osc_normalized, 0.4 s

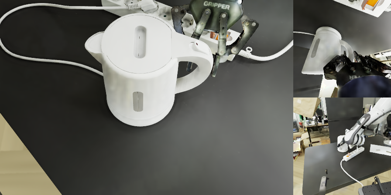R 687 249 110, 55 36 -75, -55 83 0, 37. Camera 940 382 539, -30 -32 -90, -73 68 0

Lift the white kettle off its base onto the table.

[-0.001, -0.001, 0.001, 0.000, 0.000, 0.000, 0.15]
